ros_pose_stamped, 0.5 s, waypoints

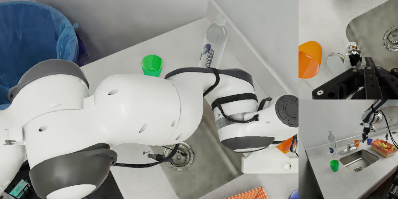R 652 -238 129, 11 13 -99, -78 62 -1, 0. Camera 204 -349 1041, 30 39 -87, 79 -61 0
pose: {position: {x: 0.6516, y: -0.2381, z: 0.1294}, orientation: {x: -0.435, y: 0.896, z: 0.033, w: 0.080}}
gripper: {position: 0.0000}

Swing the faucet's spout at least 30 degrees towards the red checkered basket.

pose: {position: {x: 0.6496, y: -0.2377, z: 0.1298}, orientation: {x: -0.436, y: 0.897, z: 0.035, w: 0.069}}
